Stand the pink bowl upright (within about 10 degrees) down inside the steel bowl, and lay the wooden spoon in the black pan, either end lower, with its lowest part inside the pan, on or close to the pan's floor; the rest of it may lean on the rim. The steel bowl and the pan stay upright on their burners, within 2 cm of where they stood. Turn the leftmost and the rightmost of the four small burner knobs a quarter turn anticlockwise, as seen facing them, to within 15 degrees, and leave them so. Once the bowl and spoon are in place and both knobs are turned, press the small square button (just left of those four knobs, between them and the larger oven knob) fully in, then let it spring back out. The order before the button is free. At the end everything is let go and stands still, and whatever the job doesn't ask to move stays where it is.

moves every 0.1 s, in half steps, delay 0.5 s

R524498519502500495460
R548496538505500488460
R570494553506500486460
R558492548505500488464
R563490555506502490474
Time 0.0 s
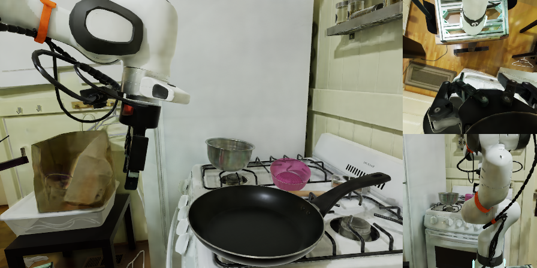C513 R463555366476597492467500594087e369468329

R570490562508504489483
R578488569509504486492
R561490558508504489500
R563490559508504489500
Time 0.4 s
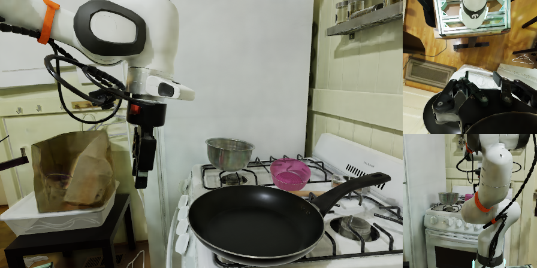C513 R471555371484598493465500594052e372467331

R568488563508504489500
R578486569509504486500
R562488560508504489500
R564490561508504489500
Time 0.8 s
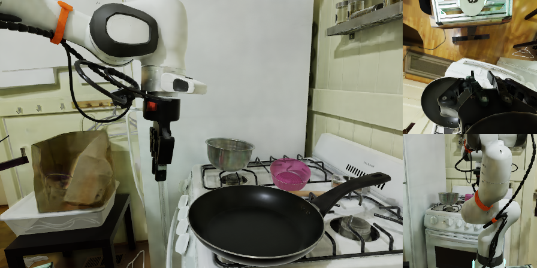C513 R480554378491600496465500594039e377466333

R568490563510504488500
R578488569510502485500
R561490558509502491500
R563490559509504491500
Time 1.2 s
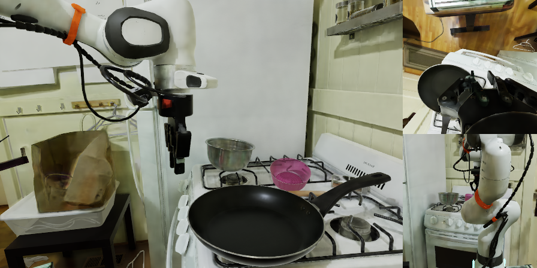C513 R489553385498600499465500594039e382465335

R571490564510504488500
R579488571510504485500
R562490557508504489500
R563490559508502489500
